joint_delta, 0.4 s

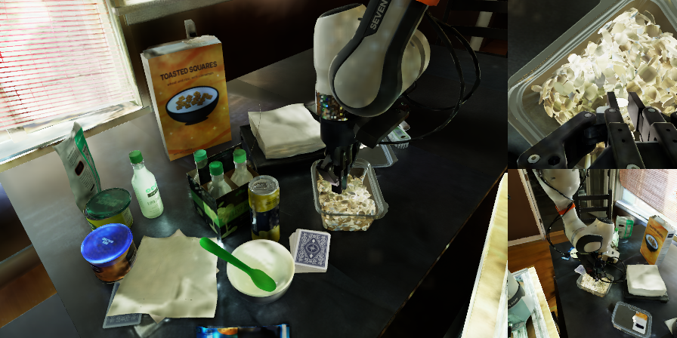R joints -6 16 0 -150 -2 159 3, 393 -39 67, -12 2 -99, 12 99 0, 16. Camera 206 496 533, 49 -63 -60, -81 -58 -5

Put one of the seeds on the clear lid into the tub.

R500500500500500500500515
